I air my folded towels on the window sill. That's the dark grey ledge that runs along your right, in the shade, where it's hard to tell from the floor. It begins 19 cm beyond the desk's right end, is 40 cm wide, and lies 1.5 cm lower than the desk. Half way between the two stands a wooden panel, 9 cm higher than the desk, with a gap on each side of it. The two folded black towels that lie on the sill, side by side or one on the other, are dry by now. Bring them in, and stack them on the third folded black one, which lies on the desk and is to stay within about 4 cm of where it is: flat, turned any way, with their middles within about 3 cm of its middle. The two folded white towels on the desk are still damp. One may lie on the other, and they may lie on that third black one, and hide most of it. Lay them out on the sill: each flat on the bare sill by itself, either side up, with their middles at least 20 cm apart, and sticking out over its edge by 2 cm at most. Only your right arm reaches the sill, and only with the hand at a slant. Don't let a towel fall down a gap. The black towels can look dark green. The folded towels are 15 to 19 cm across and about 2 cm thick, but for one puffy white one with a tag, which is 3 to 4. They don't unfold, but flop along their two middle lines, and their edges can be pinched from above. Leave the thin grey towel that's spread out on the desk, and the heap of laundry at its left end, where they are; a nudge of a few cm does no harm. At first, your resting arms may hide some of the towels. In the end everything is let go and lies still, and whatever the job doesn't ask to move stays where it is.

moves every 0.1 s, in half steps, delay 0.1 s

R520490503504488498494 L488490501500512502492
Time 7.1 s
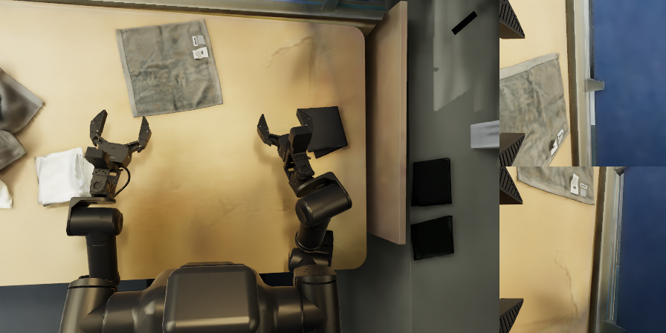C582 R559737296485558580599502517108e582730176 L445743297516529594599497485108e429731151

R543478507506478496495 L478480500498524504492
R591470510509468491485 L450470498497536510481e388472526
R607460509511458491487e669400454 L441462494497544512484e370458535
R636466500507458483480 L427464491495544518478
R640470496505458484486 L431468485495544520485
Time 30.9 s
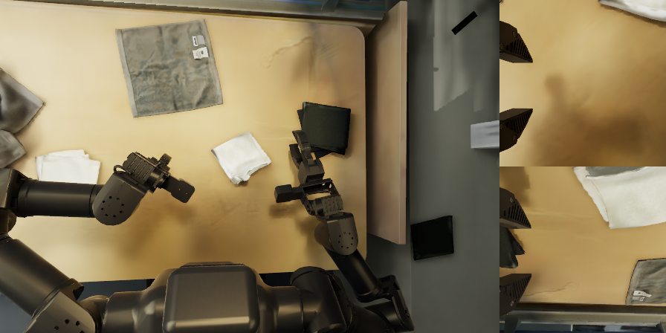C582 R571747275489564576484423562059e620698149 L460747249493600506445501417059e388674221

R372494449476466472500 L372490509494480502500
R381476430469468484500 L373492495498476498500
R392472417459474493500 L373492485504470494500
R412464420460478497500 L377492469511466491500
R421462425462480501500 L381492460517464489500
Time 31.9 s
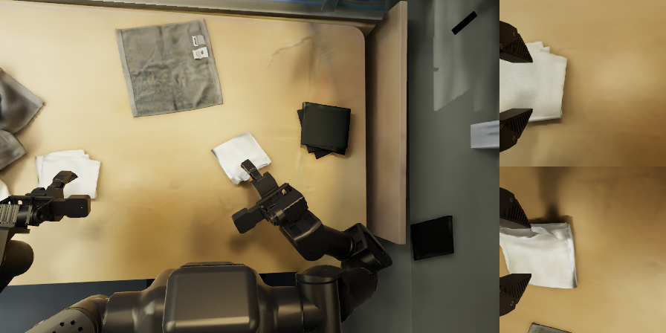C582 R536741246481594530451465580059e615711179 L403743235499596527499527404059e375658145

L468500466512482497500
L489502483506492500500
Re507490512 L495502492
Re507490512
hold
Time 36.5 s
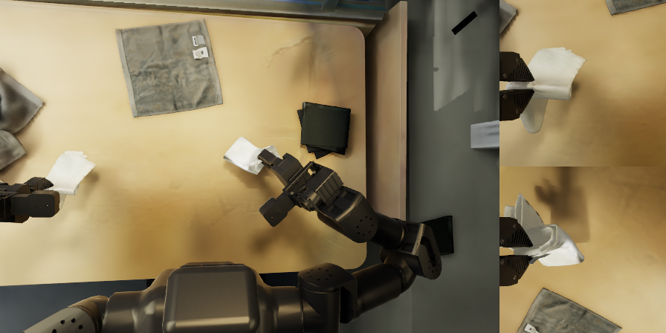C582 R543718257473592528437461567009e630684191 L402716238501599515492515401010e374653150

hold
hold
hold
hold
hold
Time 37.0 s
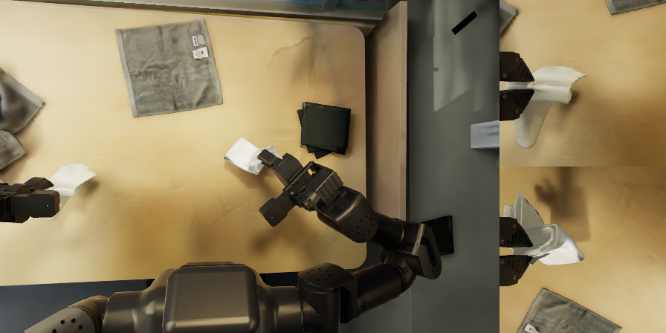C582 R543718257473592528437461567009e630684191 L402716238501599515492515401010e374653150

hold
hold
hold
hold
hold
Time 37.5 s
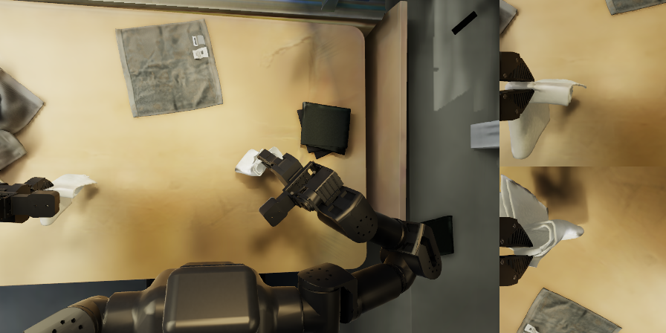C582 R543718257473592528437461567009e630684191 L402716238501599515492515401010e374653150

hold
hold
hold
hold
hold
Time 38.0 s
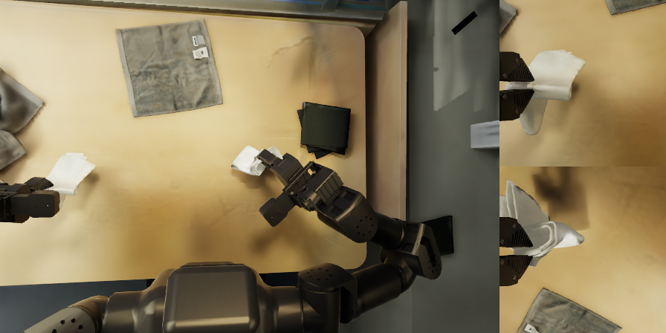C582 R543718257473592528437461567009e630684191 L402716238501599515492515401010e374653150

hold
hold
hold
hold
hold
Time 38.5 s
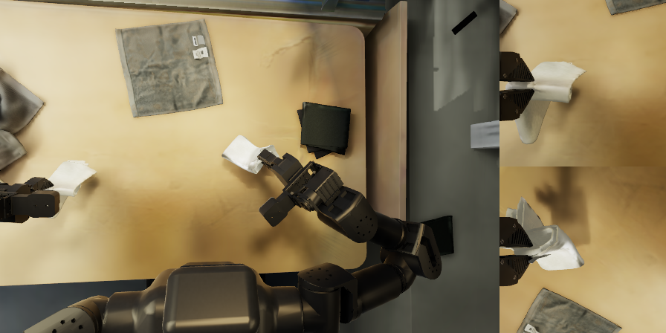C582 R543718257473592528437461567009e630684190 L402716238501599515492515401010e373653151

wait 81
R529494514504506504491 L525494516502506498492
R556486528507512508491 L552490530502512498492
R599480539511522507491 L586482548504522498492
R618476546513526513491e481564403 L604478559506526498492
R632476547513530513491e476556413 L615478562508526497492
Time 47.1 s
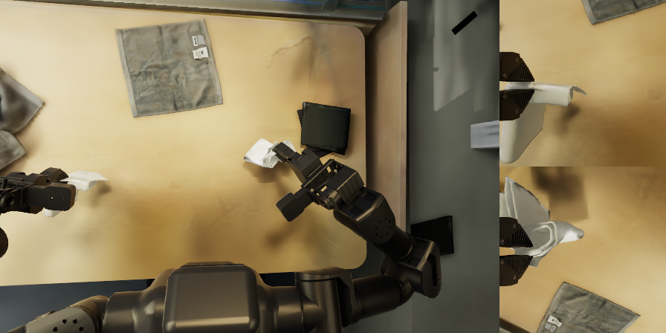C582 R559713264471588539447452570009e630688178 L418713247505598517480517404009e371657167

R635474545513532511491 L617480562506526498492
R635474539513532509491 L617482562506526496492
R637472534513532509491 L617482562506526496492
R638472528511532507491e495500464 L617486560506524496492
R638474522510532505491e502488468 L618488560506522496492
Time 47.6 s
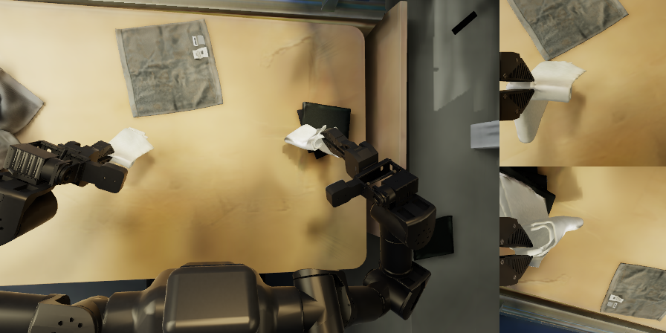C582 R593706275477580555472440575009e625697164 L448708263512597521459524412009e375664202

R639476512508532501491 L618494556504522496492e569532621
R639478506506532502491 L620498554504522496492e574524609
R640478500504534500491 L622508550504518496492
R642478494504534500491e507482483 L620514550506516498492
R639476484502534498491e509476481 L621522544506514498492
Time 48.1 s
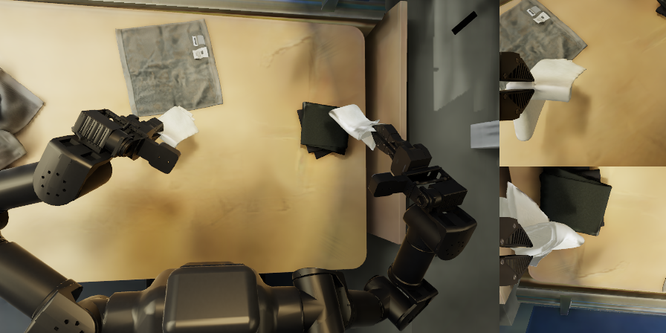C582 R624701276492577564492436576009e625696160 L475708276518596523446529421009e392669227

R641480476498534498491 L623524539506510498492
R636482468496534498491 L623520535506510498492e593486562
R638484462494536498491 L625514537506510498492e594480554
R635488458494536498491e513468489 L621506542508510497492
R633490457496536498491e513464487 L623504541508510497492
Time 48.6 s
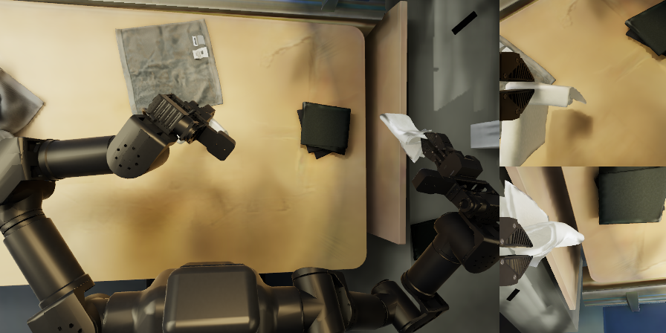C582 R663696269514579560518438577009e628690158 L511712287525593527439536430009e418669244

R633498451496538498491 L623500541506510496492
R631504451498538500491 L625496541506510496492
R631510451500538500491 L603526535506508496492
R631514449502538498491 L582558528506506496492
R629520447504540498491 L537576485500502500492
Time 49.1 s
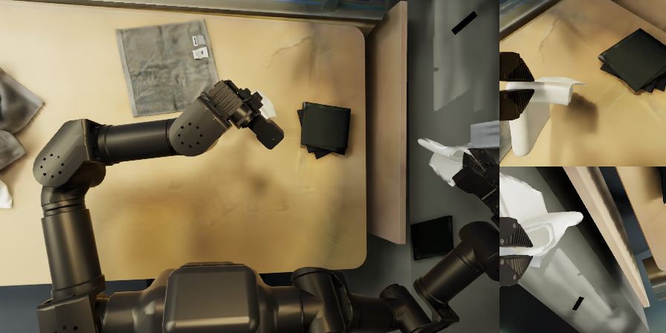C582 R697697256534579551541438567009e630685157 L540716296531590530435544437009e439670249

R627526447504542498491e506486498 L506572443496500504492
R623532447506542496491e506486500 L492556418
R620540443504540494491 L490546409496502502492
R616550440504540494491 L477552397492502507492
R616550442505542492491 L464558392491502509492
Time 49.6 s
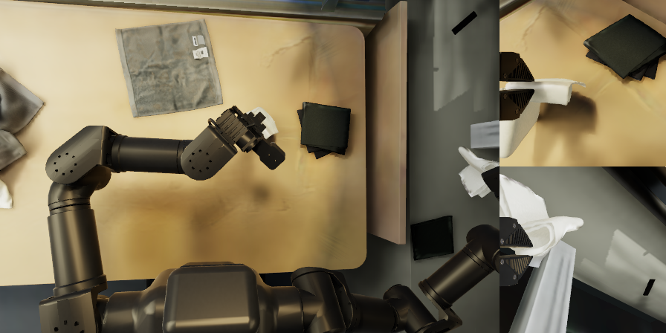C582 R726704244553574540558433546009e631683159 L540724282531590531436544437009e439676248

R612554444507542489491 L453568395491502509492
R610558444507542487491 L445572404491500509492
R591582451505536490491 L444568418492500507492
R571600461503530492491 L450562423496502504492
R509596491498516502491 L453568437
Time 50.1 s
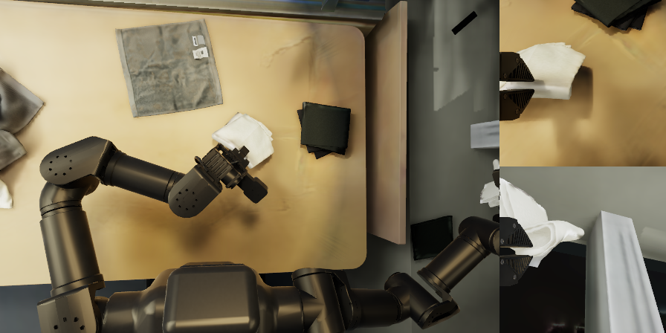C582 R754719230573565523562424519009e632684167 L529738259527593526434537435009e432682246

R457580519495504512491 L462572445496502502492
R427556539497498516491 L469572460
R414546538495498520491 L476572470496502502492
R404540533495498520491 L484564477
R399540523495500518491 L489556483
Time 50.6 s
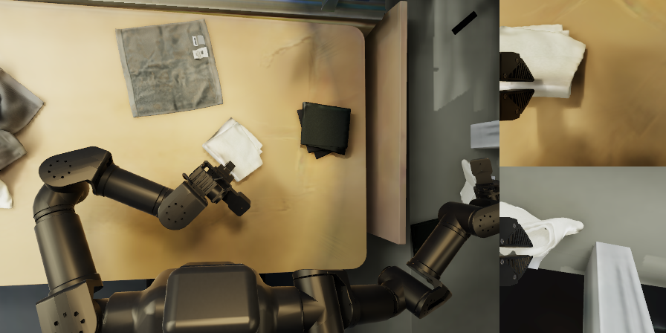C582 R741735235565574517572433518009e631688169 L521755249526594524433535435009e425690242

R397544515493498519491e492510474 L495534490
R399544511493498519491e496504476 L498514494
R404554499493498521491
R407564493494498523491
R429570489493500519491
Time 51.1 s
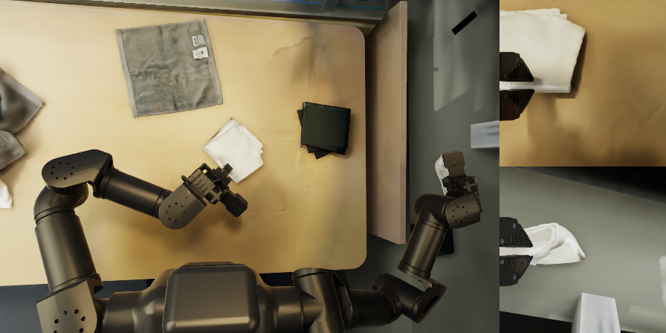C582 R714748237549586513583449521009e628692164 L520760248525594524432535435009e424693240

R447568492495500514491
R463562493497500510491
R475556494499500508491
R488534497
R496514498
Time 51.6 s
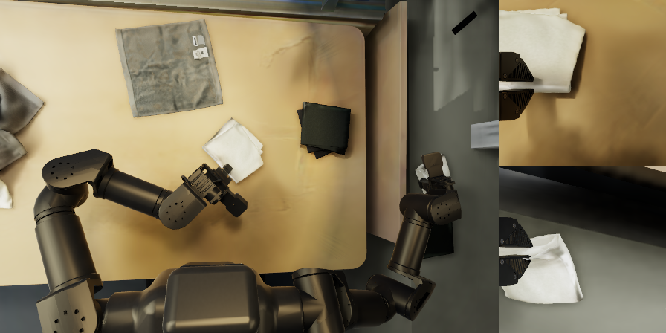C582 R705762236542590510587457523009e626695163 L520761248525594524432535435009e424693240

hold
hold
hold
R498502500500498500531 L500500500500500502532
R498500500500500500531 L500500500500500502532
R500502498500500500526 L498500502500498500527
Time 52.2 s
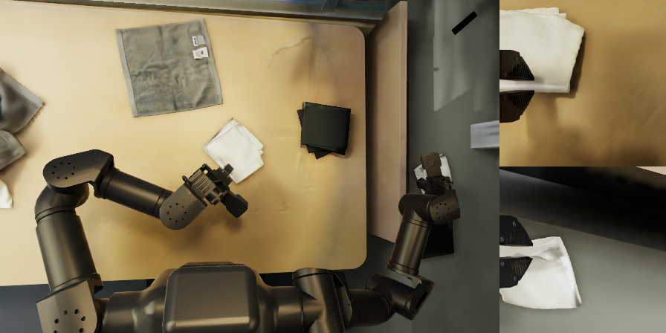C582 R705762236542590511587457523029e626696163 L520761247525594523432534435029e425693240

R500500500500500500511 L498500504500498500511
hold
hold
hold
hold
R494472496 L494474496500500500480
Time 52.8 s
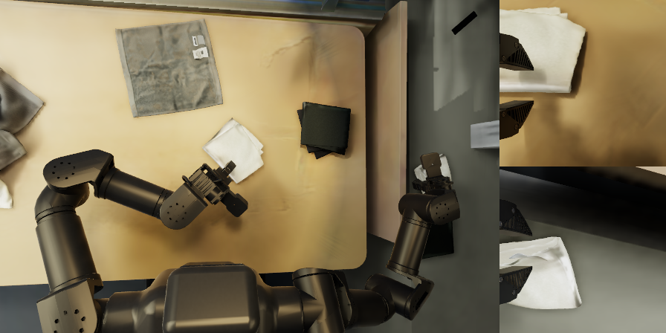C582 R705762236542590511587457523039e626695163 L520761248525594524432534435040e424693240

R488444495 L489448493500500500480
R508428469500502502509 L462426505500502496475
R526432440500504506509 L433420517499504492484
R537452403500506506516 L408436535499504488505
R538474381500508506512 L399456543497506484511
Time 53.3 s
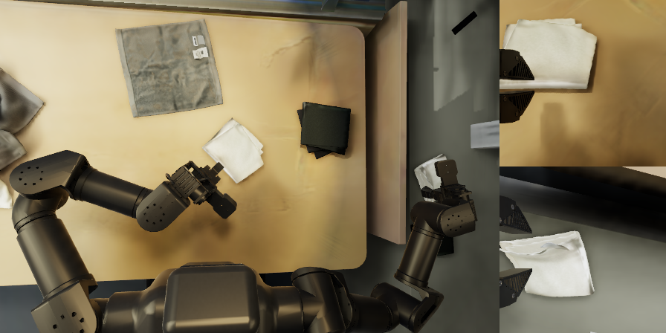C582 R706749228538592510590461521047e626691156 L509747249528594522432535436014e411686236

R517488365500508506510 L391466550497504484524
R498486364502506504505 L391464552497502486518
R484492365500506500500 L391466552497502486527
R478494365498508496500e439496406 L390466556499502486519
R477502375498510494500e436494414 L395470551497502488525
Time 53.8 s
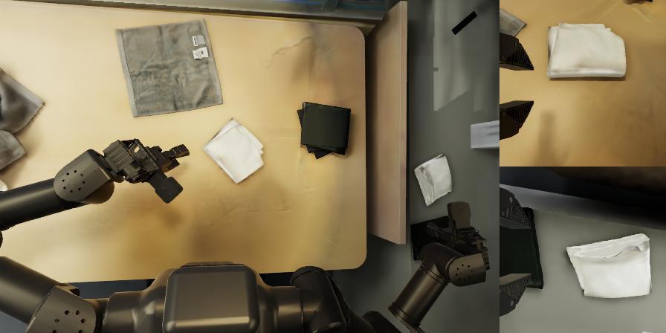C582 R706746192536593509592463515059e616692135 L480737261543589515434542438048e381676212

R482504381497510490500 L403472547497502488517
R484508413497508492500 L428478537499500490516
R490508437498508494500 L446486530500498494509
R496502472 L477492514500500498505
R499500488 L488498507
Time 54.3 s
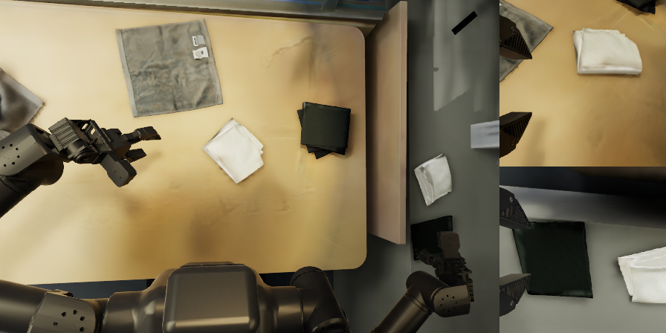C582 R703748172541591505591459509059e604693123 L463733269549586513436546438069e375671202

L500498500
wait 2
R502528502
R504560502
R498586502
R498588502500502502500
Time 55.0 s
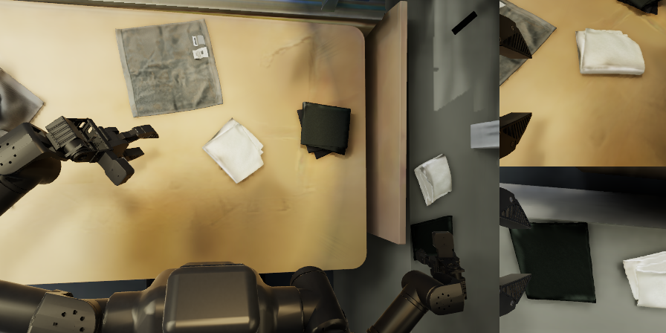C582 R704755173542590505590457509059e603695123 L463733269549586513436546438069e375671202

R496570502
R494552502
R498526500500500502460
R498510500500500502460
R500502502500500500460
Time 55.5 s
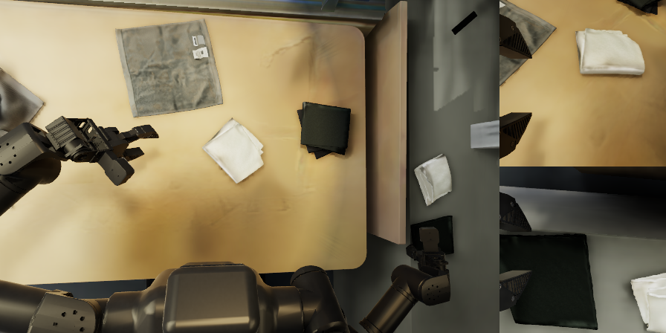C582 R704768172541591504590458509032e602699126 L463733269549586513436546438069e375671202

R498500502500500500468
R498500502500500500479
R500500502500500500491
R500502500500500500491
R500502500500500500491
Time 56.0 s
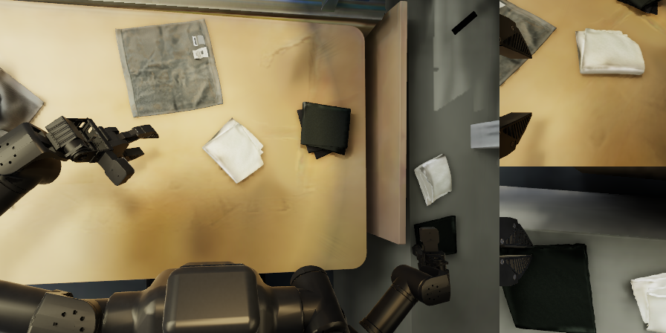C582 R704767173542591504590458509009e602699126 L463733269549586513436546438069e375671202

hold
R500496500
R498490500
R500464500
R502438500
R512402503500500494491
R519378509501498492491e521448479
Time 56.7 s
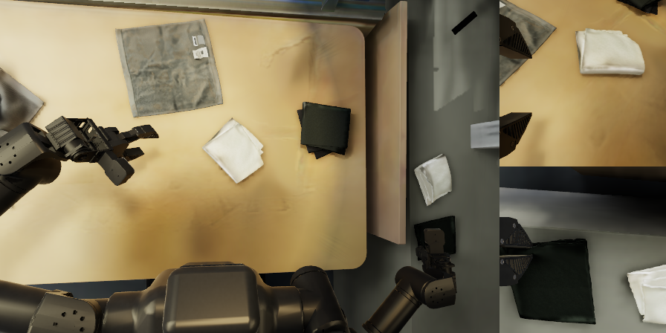C582 R703757173541591504591458508009e603695124 L463733269549586513436546438069e375671202

R531368516501494484491e521446480
R539370517501492480491
R537382519501492480491
R537390519503492480491
R527416516501494486491
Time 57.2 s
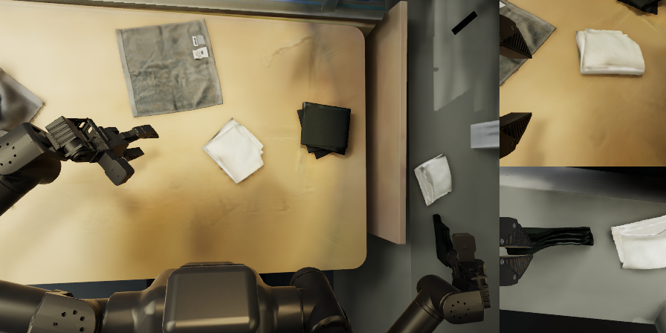C582 R712727178554584508583445512009e607687121 L463733269549586513436546438069e375671202

R521440511501496490491
R511468507502498494491
R504486502
R502494502
R502496500
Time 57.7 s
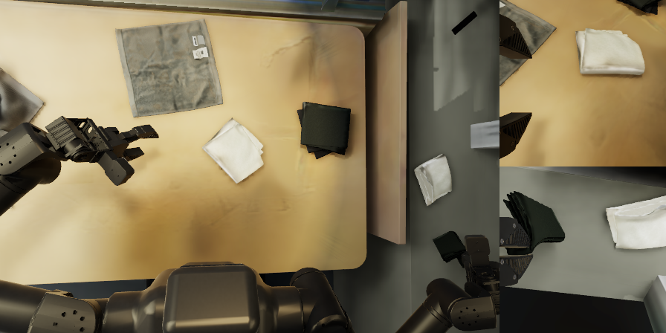C582 R714720179557581510580442513009e609685121 L463733269549586513436546438069e375671202

R502496500
R502496500
hold
hold
hold
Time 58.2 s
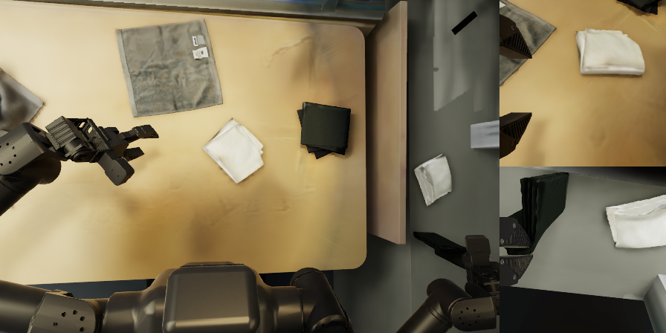C582 R714720179558581510580442513009e609684121 L463733269549586513436546438069e375671202

hold
hold
hold
hold
hold
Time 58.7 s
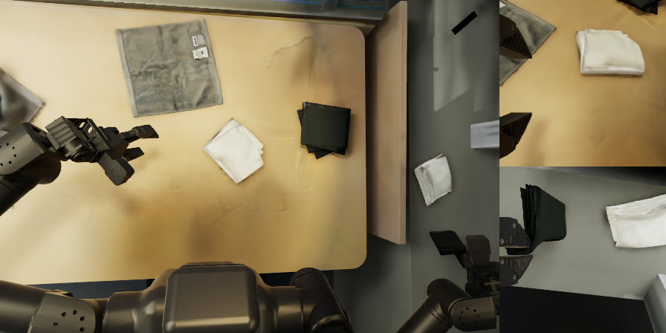C582 R714719179558581510580441513009e609684121 L463733269549586513436546438069e375671202

hold
hold
hold
hold
hold
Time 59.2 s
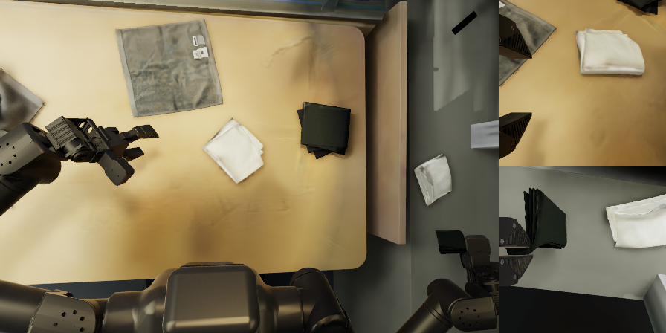C582 R714719179558581510580441513009e609684121 L463733269549586513436546438069e375671202

hold
hold
hold
hold
hold
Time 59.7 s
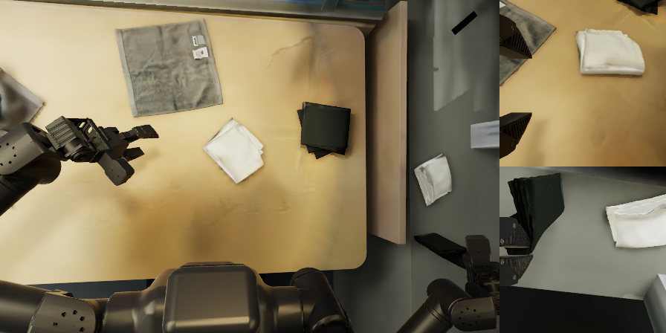C582 R714719179558581510580441513009e609684121 L463733269549586513436546438069e375671202

hold
hold
hold
hold
hold
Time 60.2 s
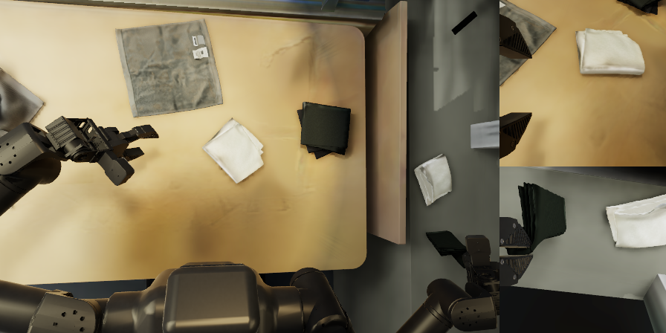C582 R714719179558581510580441513009e609684121 L463733269549586513436546438069e375671202

hold
hold
hold
hold
hold
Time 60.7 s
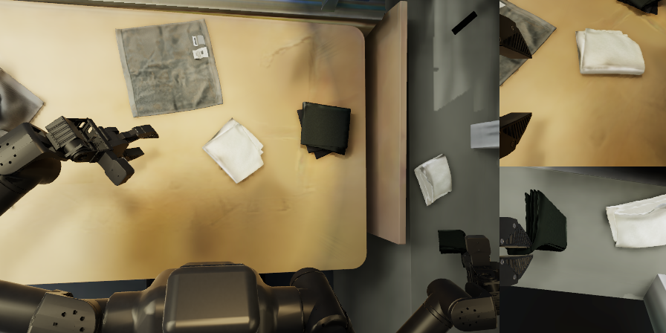C582 R714719179558581510580441513009e609684121 L463733269549586513436546438069e375671202

hold
hold
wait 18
R499470516502494500491
R498440530506490498491
R491402549510482493491
